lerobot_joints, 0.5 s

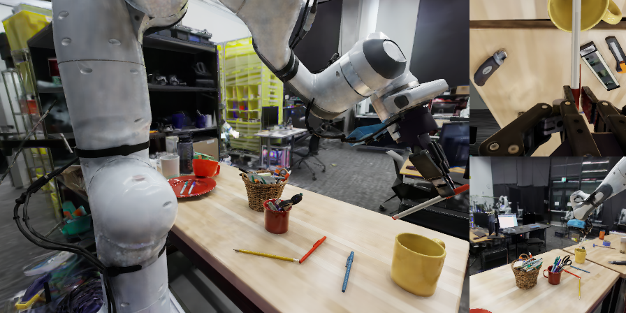R joints -6 -3 -21 -122 -38 127 87, 476 -351 239, -4 -54 -84, 100 -5 -2, 12. Camera -101 -386 409, 65 72 -24, 75 -67 0
{"j1.pos": -6.0, "j2.pos": -3.2, "j3.pos": -20.8, "j4.pos": -121.7, "j5.pos": -38.1, "j6.pos": 127.2, "j7.pos": 86.9, "grip.pos": 14}

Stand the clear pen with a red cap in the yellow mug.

{"j1.pos": -5.6, "j2.pos": 1.3, "j3.pos": -14.9, "j4.pos": -131.3, "j5.pos": -72.2, "j6.pos": 128.0, "j7.pos": 121.8, "grip.pos": 0}
